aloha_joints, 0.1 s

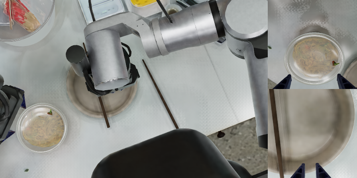R joints -91 -37 85 -97 -88 74 -6, 320 -32 80, 1 0 -100, -4 -100 0, 16. L joints -70 74 -56 -117 91 88 -18, 322 212 163, 0 -1 -100, 73 -68 1, 60. Camera 137 -8 1063, 17 -6 -98, -36 -93 0
[-1.215, 1.293, -0.980, -2.038, 1.584, 1.531, -0.310, 0.58, -1.594, -0.643, 1.479, -1.691, -1.528, 1.298, -0.112, 0.15]

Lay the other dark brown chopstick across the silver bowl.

[-1.215, 1.293, -0.980, -2.038, 1.584, 1.531, -0.310, 0.58, -1.561, -0.748, 1.501, -1.843, -1.494, 1.274, -0.091, 0.21]
